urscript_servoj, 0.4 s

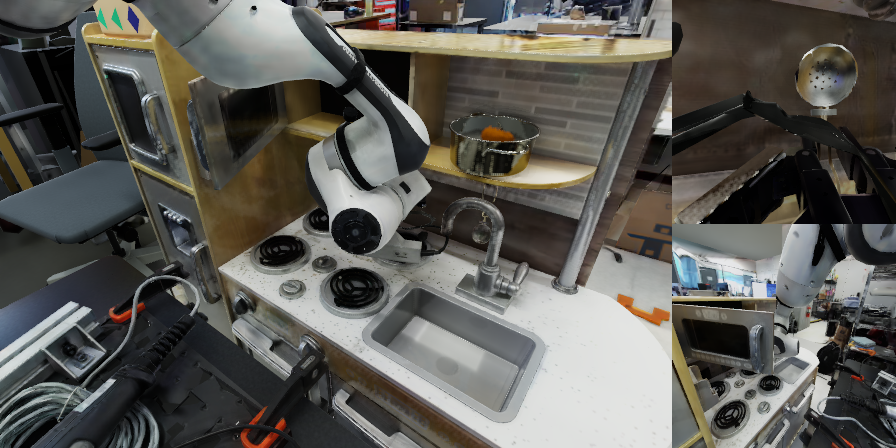R joints 20 74 -23 -79 161 129 -149, 820 81 124, 88 37 -30, -39 92 -1, 19. Camera 197 -310 509, 62 57 -54, 66 -75 -5
servoj([0.3505, 1.2829, -0.4013, -1.3875, 2.8045, 2.2591, -2.6069])
rq_move(196)

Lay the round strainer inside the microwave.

servoj([0.3422, 1.2960, -0.3960, -1.3603, 2.7956, 2.2615, -2.5932])
rq_move(255)
